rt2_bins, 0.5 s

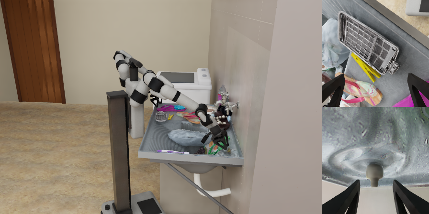R 353 -652 38, 40 -44 -80, 73 68 -1, 43. L 225 34 82, 2 -57 -82, 0 82 -57, 82. Base. Camera -536 -1818 792, 36 87 -34, 92 -39 0

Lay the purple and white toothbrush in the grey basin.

0 81 154 152 132 146 137 130 128 128 128 128 128 128 18 128 128 128
